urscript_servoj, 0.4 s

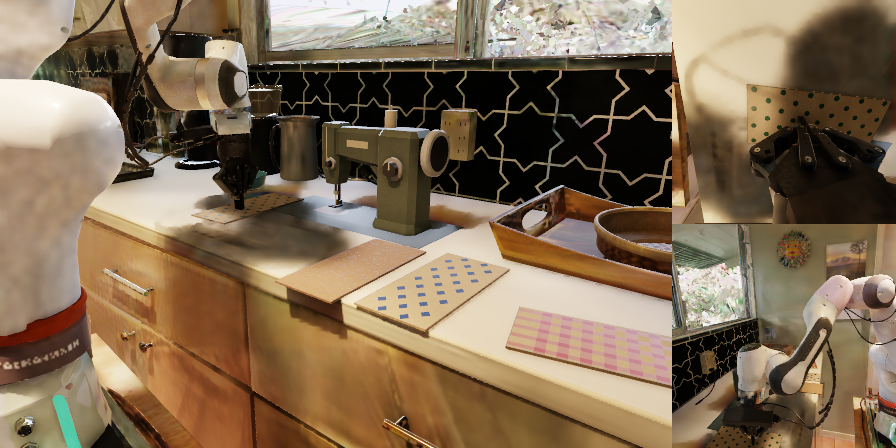R joints 34 18 4 -118 -4 140 114, 484 364 16, 3 2 -100, 96 28 4, 0. Camera -74 -563 293, 65 70 -29, 73 -68 0
servoj([0.5859, 0.3211, 0.0618, -2.0552, -0.0783, 2.4429, 1.9816])
rq_move(255)

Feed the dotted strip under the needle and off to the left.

servoj([0.6510, 0.3389, 0.1240, -2.1084, -0.0497, 2.4844, 2.0935])
